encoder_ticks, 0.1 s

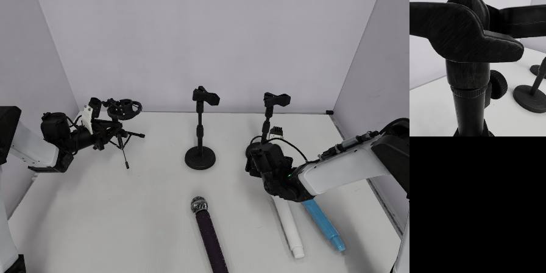R joints 44 106 49 21 45 34, 392 -185 103, 90 -11 -43, 16 98 10, 82. L joints 1 117 52 57 46 2, 490 289 151, 71 -70 -11, -70 -71 6, 14. Camera -182 8 680, 76 0 -65, 0 -100 1
2550,3254,2600,2291,2556,2431,82,2064,3378,2640,2694,2566,2068,14

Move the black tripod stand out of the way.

2596,3316,2701,2225,2662,2472,81,2089,3412,2703,2704,2535,2070,0
